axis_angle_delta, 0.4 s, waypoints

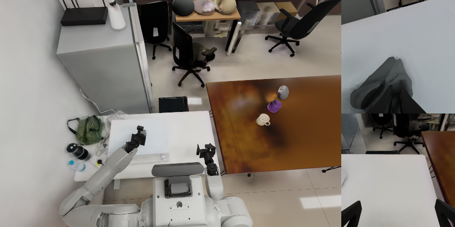R 441 -234 264, 92 4 -38, 4 -100 -1, 89. L 526 226 305, 69 -20 -70, -31 -95 -3, 9. Camera 36 30 1490, 49 -2 -87, -4 -100 0

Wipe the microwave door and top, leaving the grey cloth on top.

left position: -0.3 -4.4 -0.2; rotation: -0.29 0.39 -0.87 3.7; gripper: 0.0
